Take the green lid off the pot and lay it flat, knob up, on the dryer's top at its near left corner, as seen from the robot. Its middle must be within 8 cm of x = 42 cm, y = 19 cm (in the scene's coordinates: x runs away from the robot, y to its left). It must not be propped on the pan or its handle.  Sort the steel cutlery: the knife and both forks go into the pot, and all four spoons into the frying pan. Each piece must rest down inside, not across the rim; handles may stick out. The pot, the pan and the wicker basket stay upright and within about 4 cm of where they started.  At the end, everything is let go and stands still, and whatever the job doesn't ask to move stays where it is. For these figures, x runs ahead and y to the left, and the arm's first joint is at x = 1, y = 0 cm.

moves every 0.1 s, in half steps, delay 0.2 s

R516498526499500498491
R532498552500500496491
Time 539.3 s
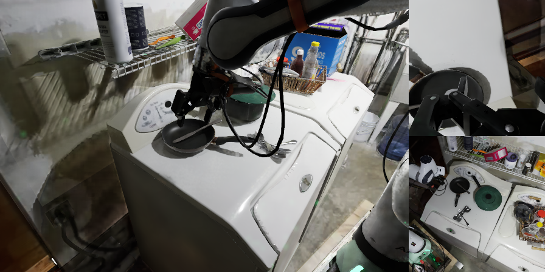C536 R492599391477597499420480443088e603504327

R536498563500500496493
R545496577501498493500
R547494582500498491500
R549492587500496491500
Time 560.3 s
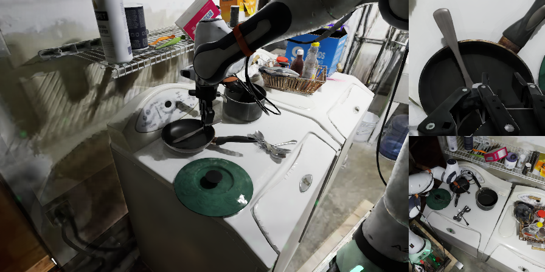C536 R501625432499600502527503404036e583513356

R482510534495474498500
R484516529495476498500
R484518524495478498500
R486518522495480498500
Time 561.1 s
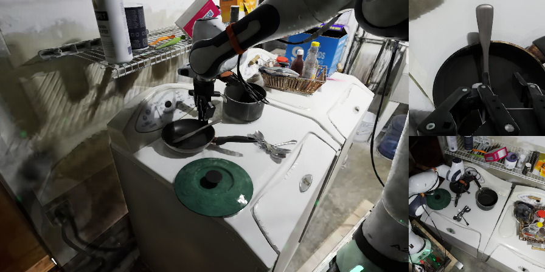C536 R499626440499600503544503410036e580516362

R489510509495488498500
R489510505495492498500
R490508502495492498500
R489508500495492498500
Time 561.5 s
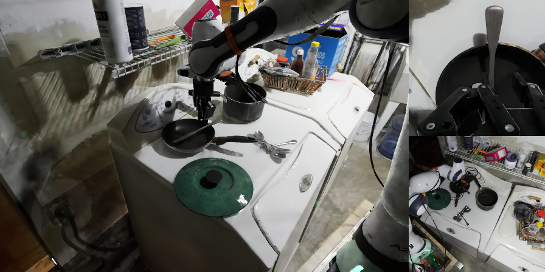C536 R499627442499600503547503412036e579517363

R491508500495492498500
R489506500495494498500
R492506501
R494504501
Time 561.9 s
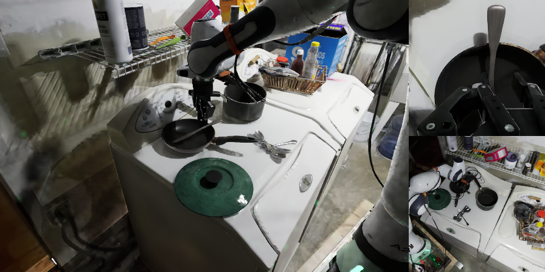C536 R498627442500600501550501413036e578518364

hold
hold
R500496496
R500496496
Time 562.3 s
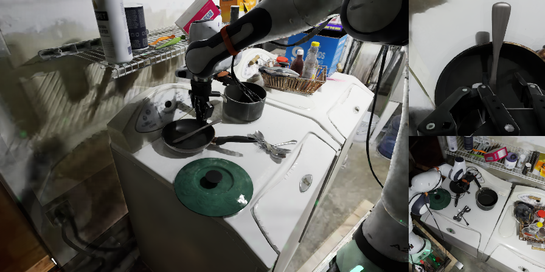C536 R497628443501600500550500414036e577519365

R500496496
R501498497
R501498497
R501498497
R501498497
R501498497
R503520501501504502500
R502542505501508502500
R503542507501508502500
R501554508501506502500
R500558509503506501500
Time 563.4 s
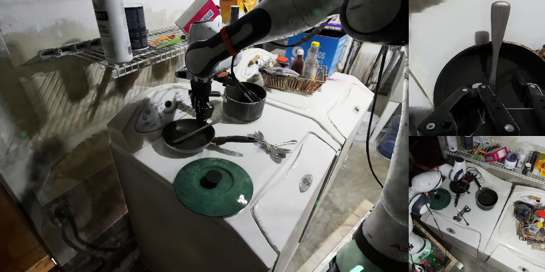C536 R498630442501600499550499413036e577519366

R497548508503504501500
R497540508503504503500
R497532508505504502500
R499524507505504502500
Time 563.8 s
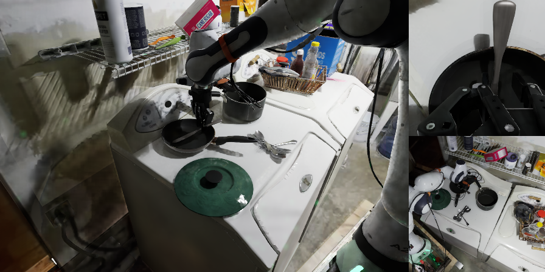C536 R498636442501600498549498413036e576521368

R501518506505504502500
R501514506505504502500
R501512506504504500500
R501512506504504500500
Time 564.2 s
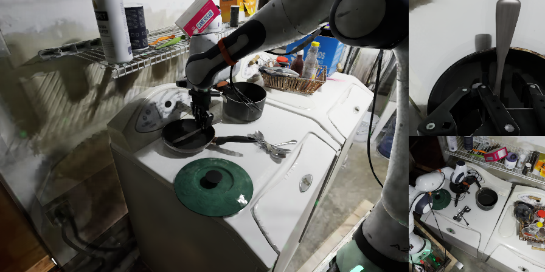C536 R497637443500600498549498413036e575522368

R501512506504504500500
R501512506504504500464
R502510504504502500464
R501506502502500499468
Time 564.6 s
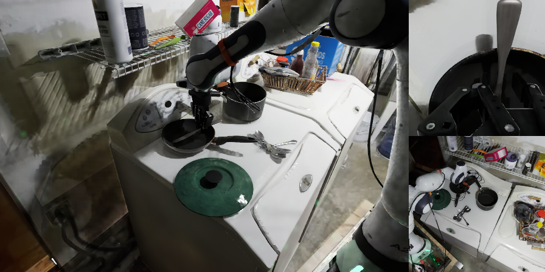C536 R497638443500600499548499412033e575522368

R501502502502500499477
R501498502502500499486
R501498502502500499492
R501498502502500499492
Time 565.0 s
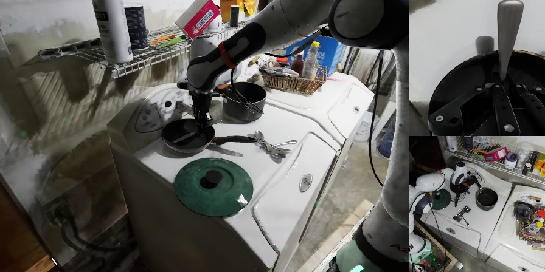C536 R498639443499600500547500412009e575522369

R500498500502500499492
hold
hold
hold
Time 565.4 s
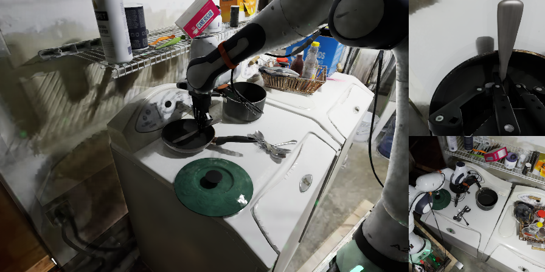C536 R497639443500600500547501412009e575522368

hold
R502492499
R502484499
R502470499
R502454499
R504458498
R505466496
